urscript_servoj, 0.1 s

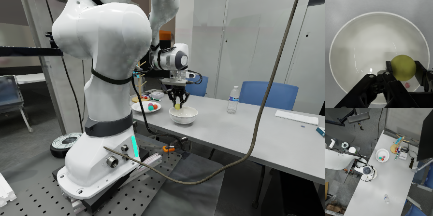R joints 4 23 -1 -135 1 158 -1, 508 27 107, 0 1 -100, -5 100 1, 39. Camera -236 -311 405, 80 48 -36, 52 -86 0
servoj([0.0689, 0.4055, -0.0162, -2.3499, 0.0173, 2.7619, -0.0095])
rq_move(142)

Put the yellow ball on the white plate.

servoj([0.1201, 0.3527, -0.0216, -2.3433, 0.0021, 2.6998, 0.0526])
rq_move(141)
